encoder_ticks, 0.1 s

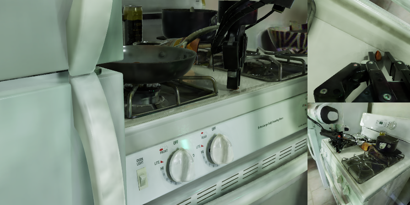R joints 7 1 14 -138 1 138 -5, 454 175 19, -2 1 -100, -41 91 2, 22. Camera 57 775 194, 69 -66 -30, -69 -73 0
2125,2059,2207,479,2059,3619,1995,22

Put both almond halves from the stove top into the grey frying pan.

2126,2062,2207,477,2058,3623,1997,22
